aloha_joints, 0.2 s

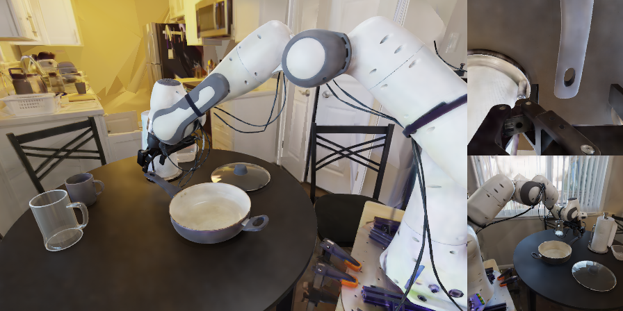R joints 5 50 3 -77 -6 150 10, 829 102 131, 38 3 -92, -4 100 1, 75. Camera 129 577 527, 52 -75 -41, -82 -57 -1
[0.086, 0.874, 0.052, -1.346, -0.109, 2.615, 0.172, 0.85]

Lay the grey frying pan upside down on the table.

[0.104, 0.908, 0.037, -1.295, -0.125, 2.603, 0.204, 0.85]
